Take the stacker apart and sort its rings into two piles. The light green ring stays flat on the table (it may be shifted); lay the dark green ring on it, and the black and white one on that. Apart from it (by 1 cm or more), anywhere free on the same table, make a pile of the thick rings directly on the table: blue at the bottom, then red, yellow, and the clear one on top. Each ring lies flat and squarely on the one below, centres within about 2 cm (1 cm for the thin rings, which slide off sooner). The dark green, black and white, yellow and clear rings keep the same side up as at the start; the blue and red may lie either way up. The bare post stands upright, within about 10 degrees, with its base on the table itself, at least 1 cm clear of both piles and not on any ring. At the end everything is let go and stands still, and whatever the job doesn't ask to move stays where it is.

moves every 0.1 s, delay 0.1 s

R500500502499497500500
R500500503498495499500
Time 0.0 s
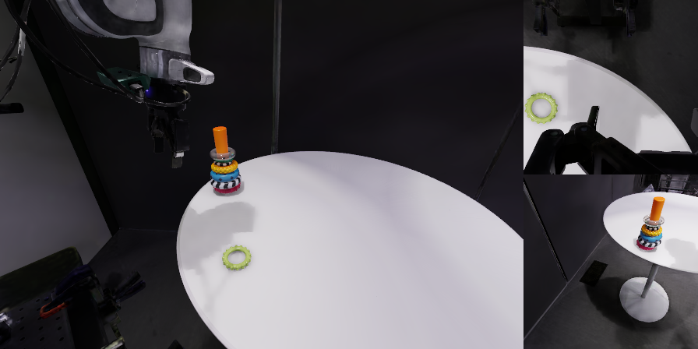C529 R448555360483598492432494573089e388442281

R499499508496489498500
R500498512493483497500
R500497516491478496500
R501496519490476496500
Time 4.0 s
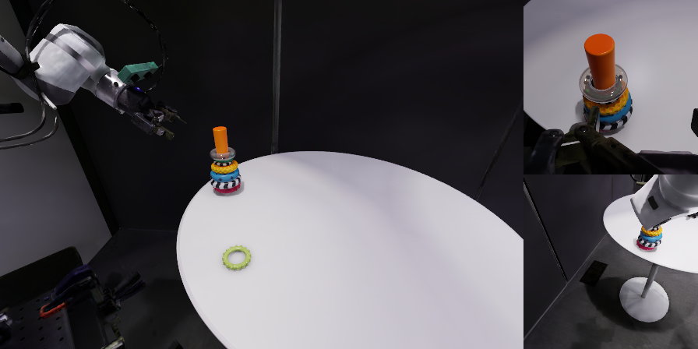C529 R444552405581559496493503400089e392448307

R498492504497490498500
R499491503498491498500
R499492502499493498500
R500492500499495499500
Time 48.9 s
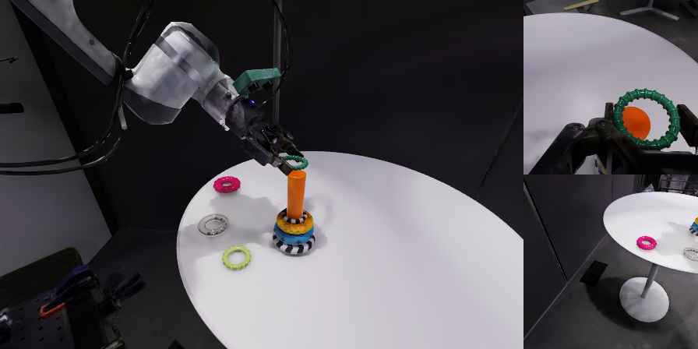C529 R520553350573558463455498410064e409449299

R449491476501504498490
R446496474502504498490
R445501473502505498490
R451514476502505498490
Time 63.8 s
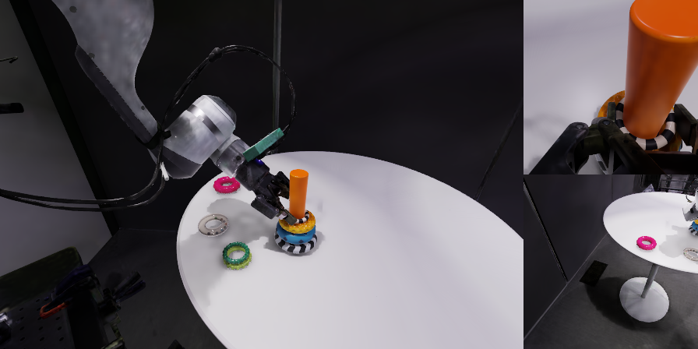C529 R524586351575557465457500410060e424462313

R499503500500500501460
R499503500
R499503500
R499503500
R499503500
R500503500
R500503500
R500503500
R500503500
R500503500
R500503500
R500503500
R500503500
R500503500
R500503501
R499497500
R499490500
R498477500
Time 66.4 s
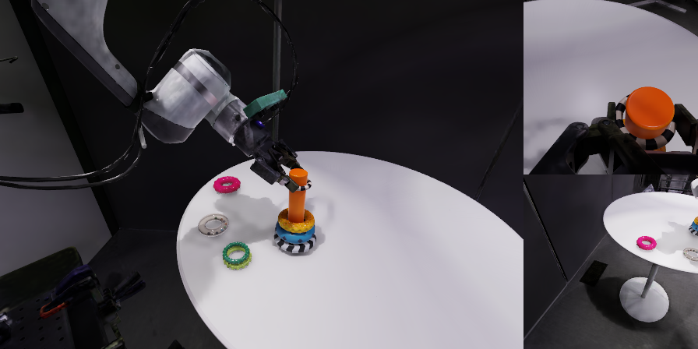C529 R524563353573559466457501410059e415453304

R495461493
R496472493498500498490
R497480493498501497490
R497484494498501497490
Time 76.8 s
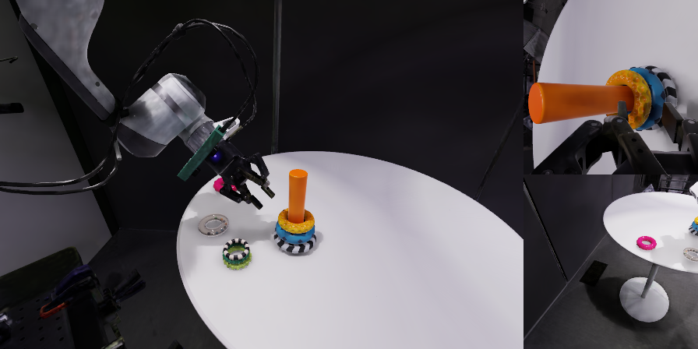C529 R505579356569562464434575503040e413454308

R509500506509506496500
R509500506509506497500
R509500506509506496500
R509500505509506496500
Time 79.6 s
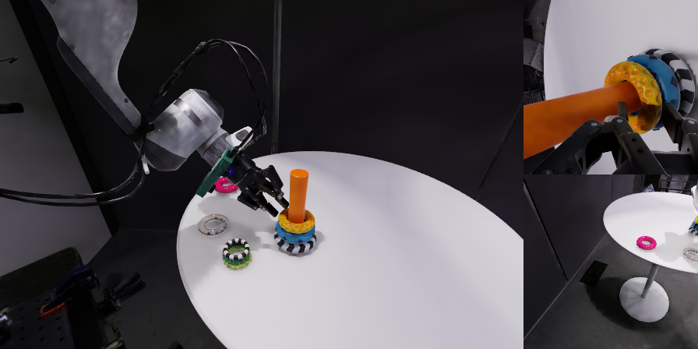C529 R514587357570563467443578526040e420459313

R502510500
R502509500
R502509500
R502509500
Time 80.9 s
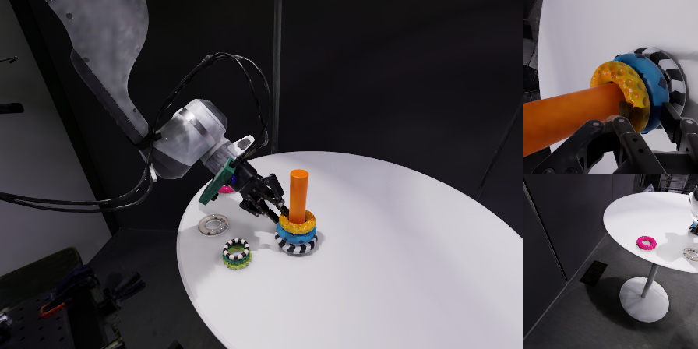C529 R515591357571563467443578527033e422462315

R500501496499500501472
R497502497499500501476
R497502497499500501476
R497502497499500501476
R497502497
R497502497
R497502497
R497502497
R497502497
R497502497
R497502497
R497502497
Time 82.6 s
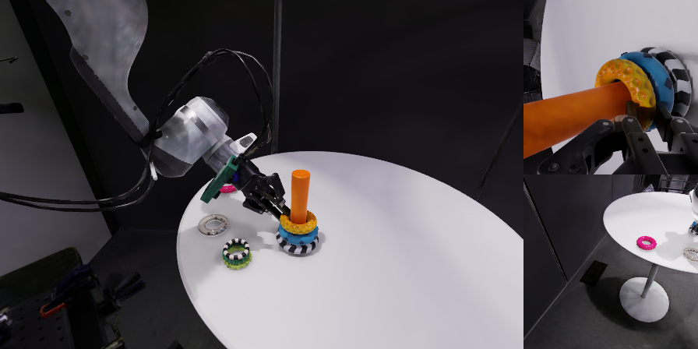C529 R516589356570563466443578526024e421461314

R496421499
R495414498
R493413498
R491421497
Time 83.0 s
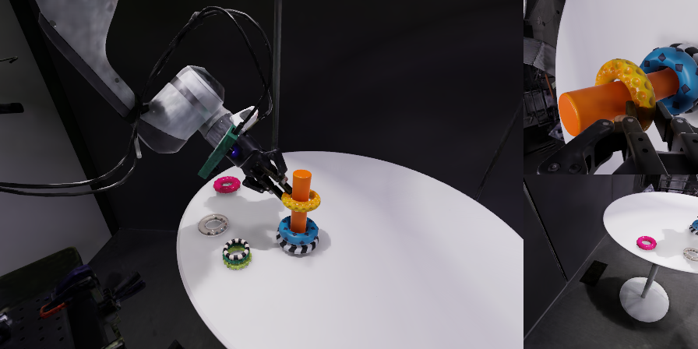C529 R517572357570563467442577526024e415454307

R491429497
R491445497
R492458497
R493472498
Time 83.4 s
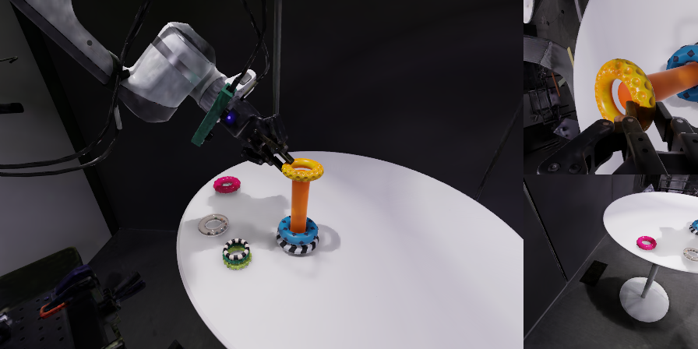C529 R516554357570563467443578526024e408449300

R494481498
R494486499
R495487499
R495487499
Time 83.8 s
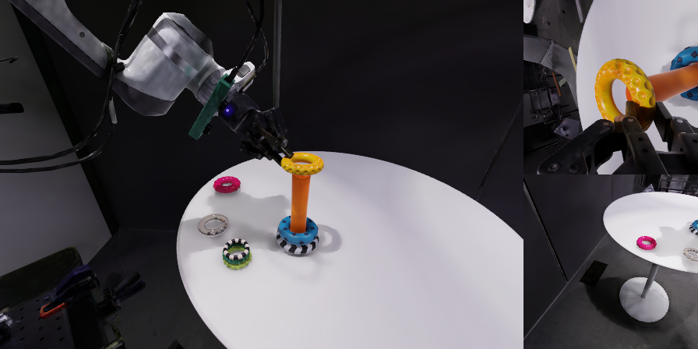C529 R516552356570563467443578526024e407448298

R496487500
R497490500
R499495499
hold
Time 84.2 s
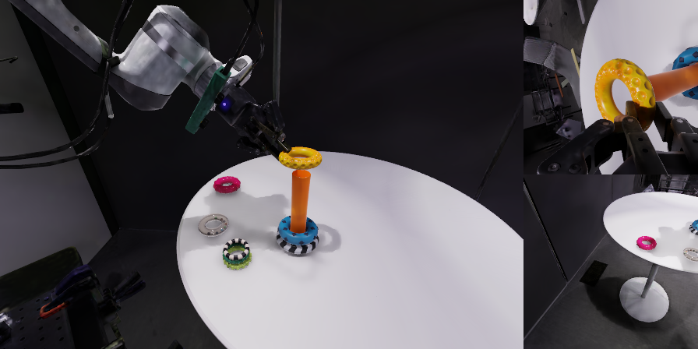C529 R515548357570563466443578526024e405447297

R501502498
R501502499
R502502500
R502501500
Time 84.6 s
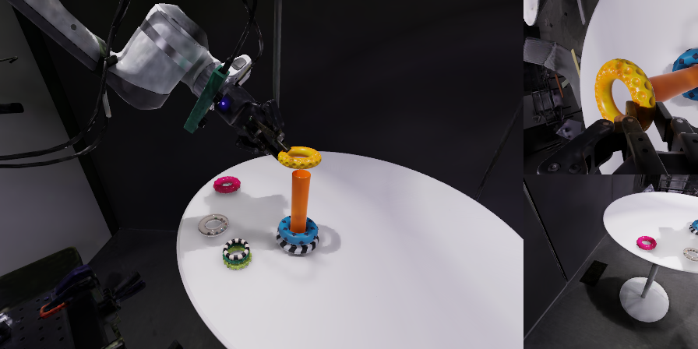C529 R514548356570563466443578526024e405447297

hold
R501501502
R501501502
R501501502
R501501502
R501501502
R501501502
R501501501
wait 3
R501501502
R496501508500497500490
R491500514500495500490
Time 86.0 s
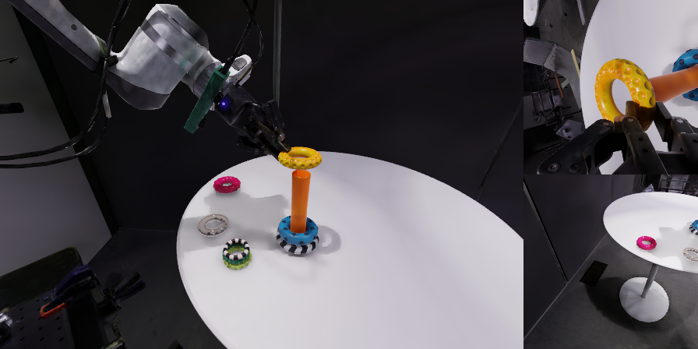C529 R514549356570563466443578526024e405447297

R481500524500491500490
R474499530500488500490
R471498531499487499490
R468499531499486499490
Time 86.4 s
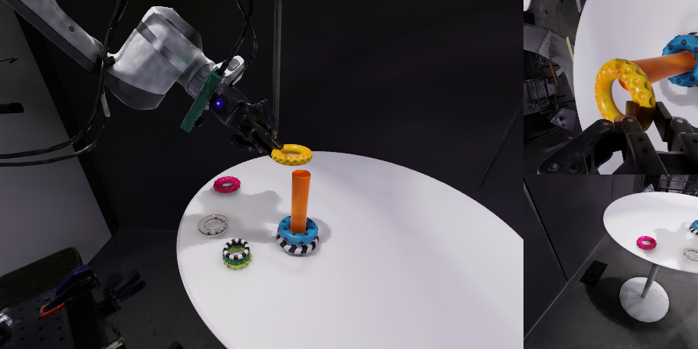C529 R510550364572564473440577523024e404447298

R467499531499486498490
R466500531499485498490
R474498521499489498490
R474502520500491498490
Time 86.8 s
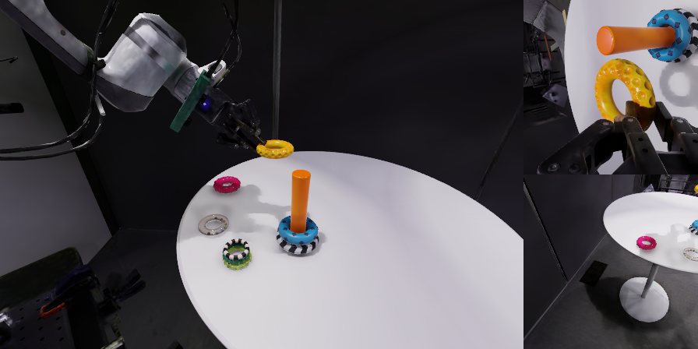C529 R501551375575564482438577514024e403447299

R473505522500492498490
R470509527501492498490
R476508521501495498490
R477514523501495498490
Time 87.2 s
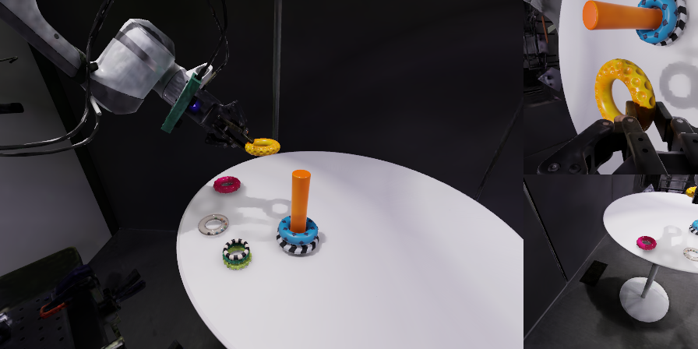C529 R493553382576564488437577508024e401447300

R478518524501496498490
R476523528501495498490
R481518523501496498490
R481518526501496498490
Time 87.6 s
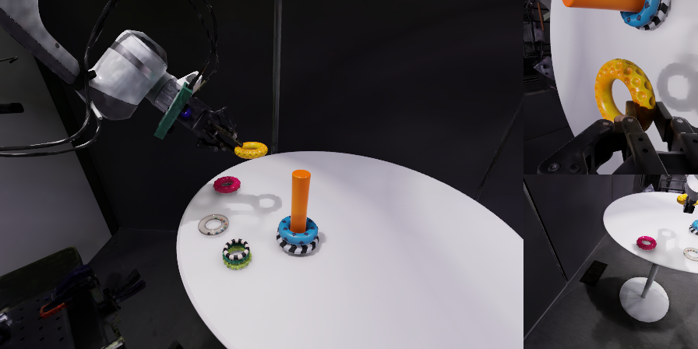C529 R485559389576564493436577504024e402448303

R482518529501496498490
R479520534502495497490
R484516528502496497490
R483518529501496497490
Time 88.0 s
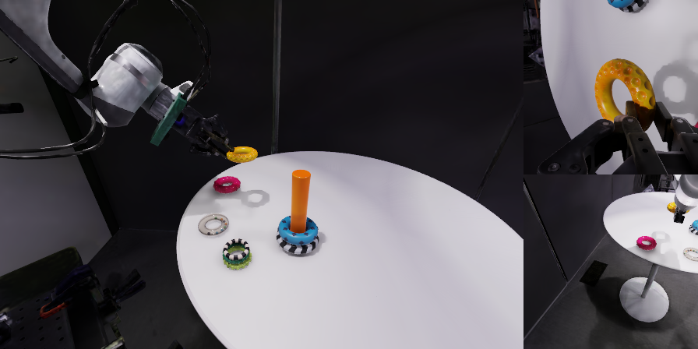C529 R478565396576565497435576500024e403450308

R483519530501496497490
R480521534501496497490
R485516528501497497490
R484518528501497497490
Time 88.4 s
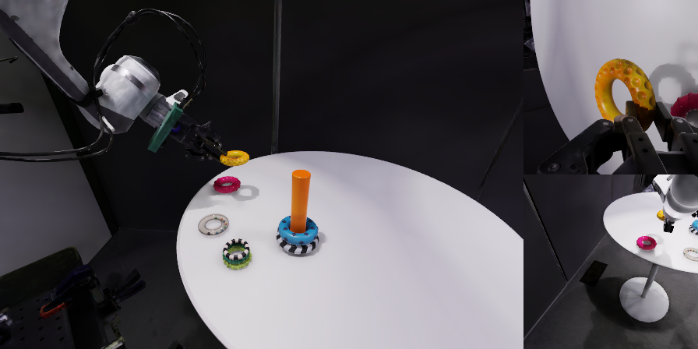C529 R472572404576565501435576497024e404453313

R483519529501496496490
R482519530501496496490
R483526529501497496490
R487529525501498496490
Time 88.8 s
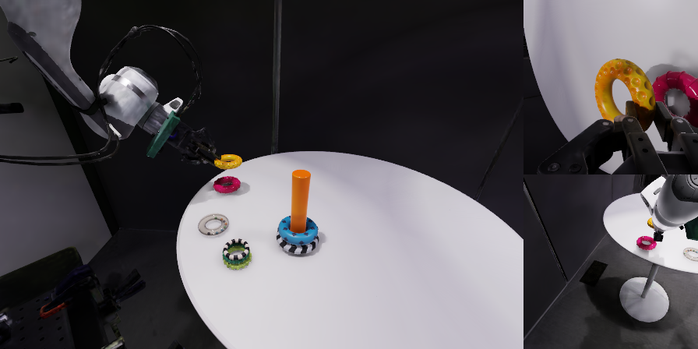C529 R465578411575565505435576494024e405457319

R493524519501499496490
R498523513501500496490
R502520509501500496490
R504517507502501496490
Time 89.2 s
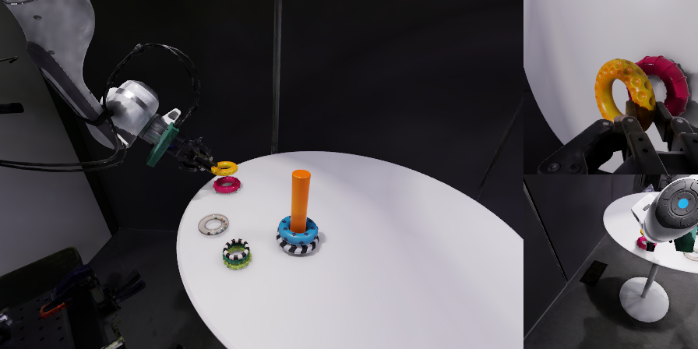C529 R462587415575566507435575492024e406462325

R504514505502501496490
R504511505502501496490
R504509505501501496490
R504507504501500496490
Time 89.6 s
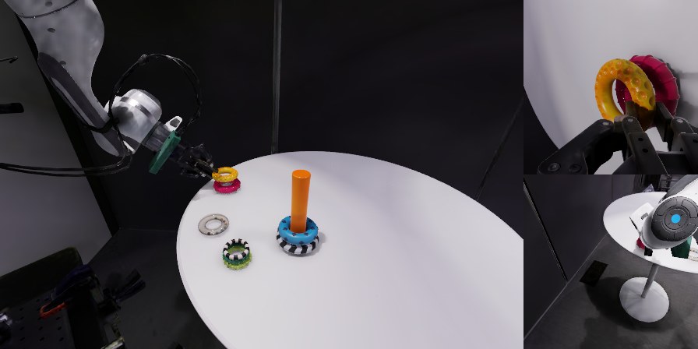C529 R462592415575566507435575492024e408465328

R504506504501500495490
R504506504501500495490
R504506504501501496490
R505503504502501496490
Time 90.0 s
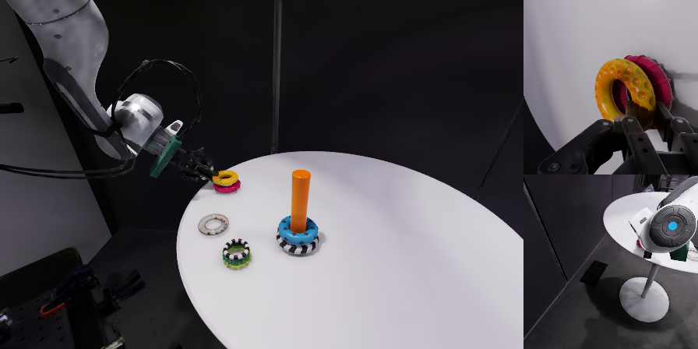C529 R462595416575566507435575492024e408466329

R505499504502501495490
R504499503501501496490
R504499502501500496490
R504499502501500496490
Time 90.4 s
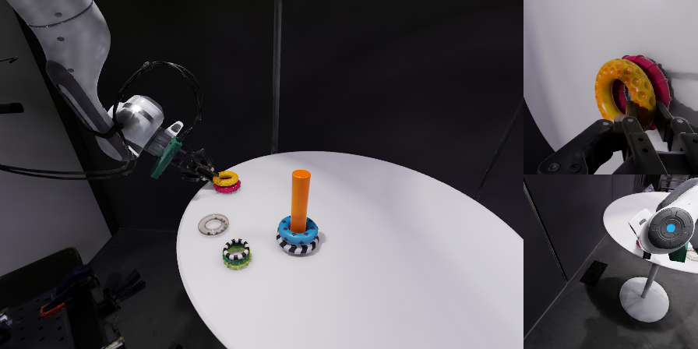C529 R462596416575566507435575493024e408467330

R504499502501500496490
R503498502501501496490
R502498502
R501498502
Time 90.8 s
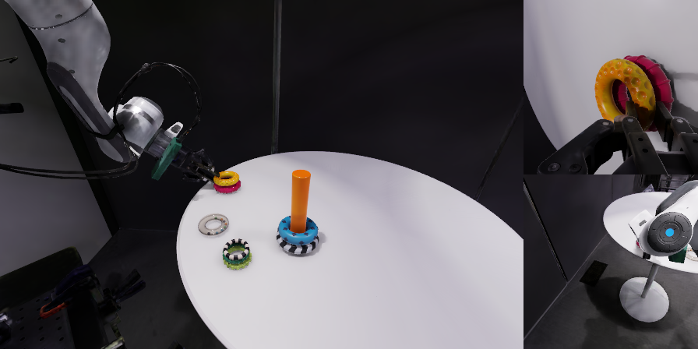C529 R462596416577564507437577493024e408467331

R501498501
hold
hold
hold
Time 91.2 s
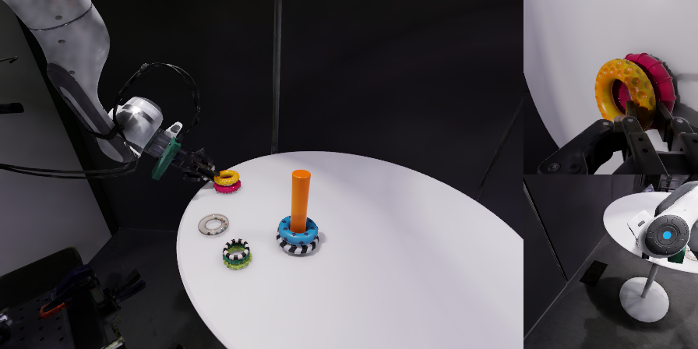C529 R463596417578562507438578494024e407468331

hold
hold
R500500499500500501514
R499500499500500501511
R499500499500500501511
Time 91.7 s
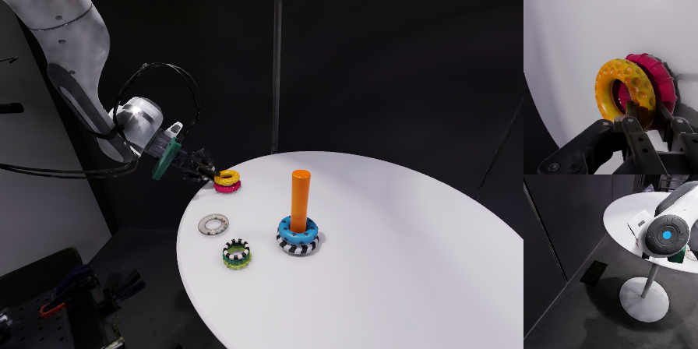C529 R463596417578562507438578494028e407468331

hold
hold
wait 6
R493493499
R488487499
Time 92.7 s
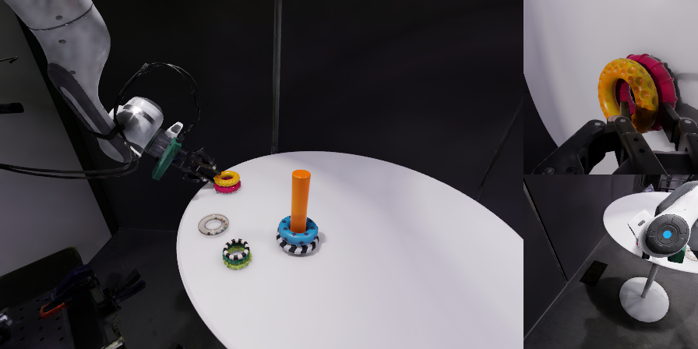C529 R463596417578563507438578494036e407467331

R483478494499500500509
R480471488499500500509
R495473475498504500507
R510477464498507500500
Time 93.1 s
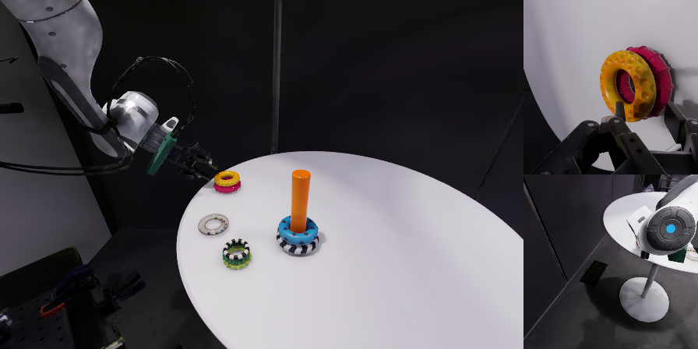C529 R459591417577564508436577496045e406465329

R516485465497507499500
R524491462497508500500
R528495460497509500500
R532496458497509500500
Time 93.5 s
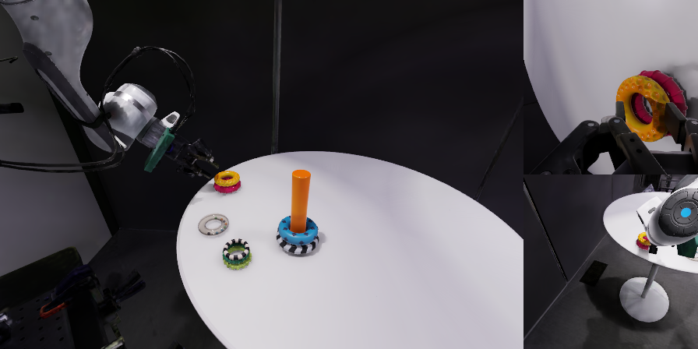C529 R464587409577564503436577500045e406461324

R525496466498507500500
R524496466498507501500
R524497466499508502500
R528497463499509502500
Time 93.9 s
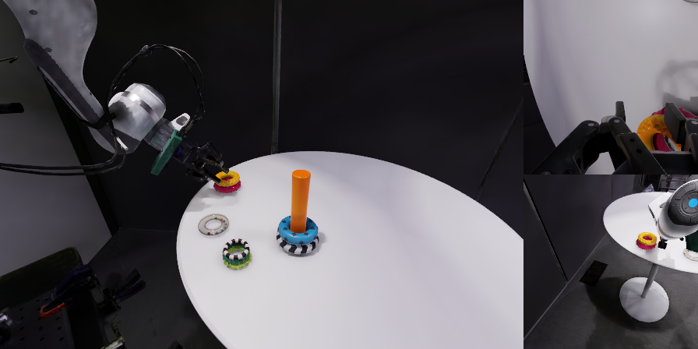C529 R473586400577564496436577505045e408459321

R523497469499507502500
R524497468499507502500
R525497467499507502500
R528497464499508502500
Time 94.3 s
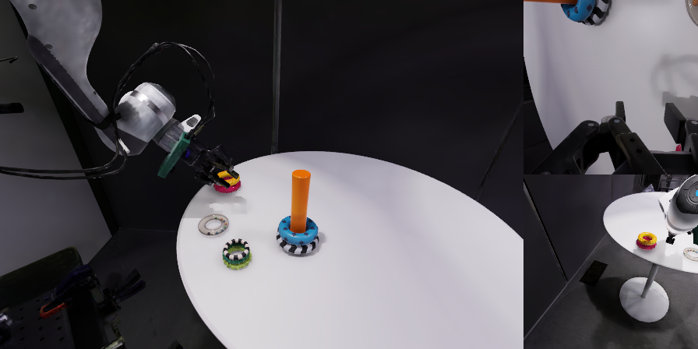C529 R481586391575565489436576511045e410458318

R522497470499506502500
R523497469499507502500
R524497467499507502500
R528497464499508502500
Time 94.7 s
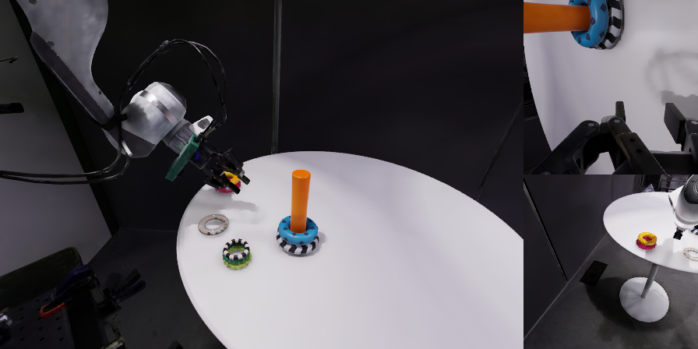C529 R490586382574565484437576516045e412458316

R522497470498506502500
R524497469499507503500
R524497469499507503500
R526497468499507502500
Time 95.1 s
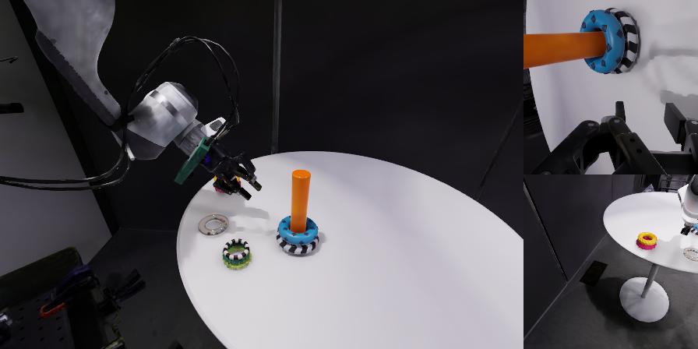C529 R498585373572566478437575521045e414457314

R523497473499506502500
R520498477499505502500
R517498481499505502500
R515498485499504502500
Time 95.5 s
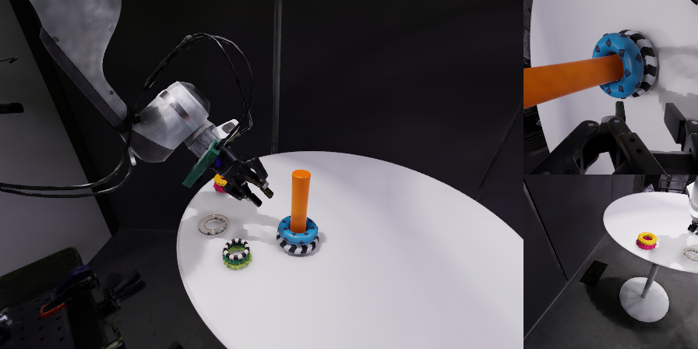C529 R505585365569567473438574526045e416457312

R514498488499503502500
R513498490
R511498492499502501500
R510498493
